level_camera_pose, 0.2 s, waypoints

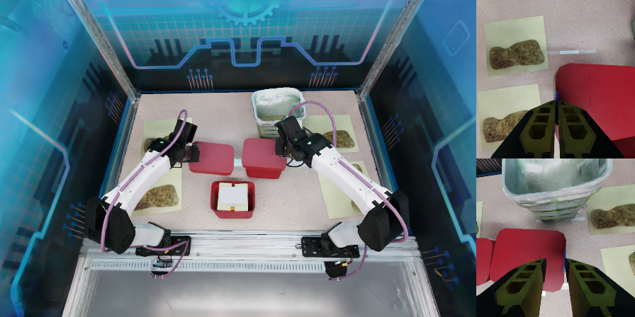R 143 783 473, -6 82 57, 100 9 -3, 27. L -214 817 472, -2 87 49, 100 4 -2, 3. Camera 975, -3 88 48, 100 4 0
R536696368494582557600509497027 L447704368498587549600504498003

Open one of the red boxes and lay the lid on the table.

R539700368500583555600505492028 L446720369502587549600500496000
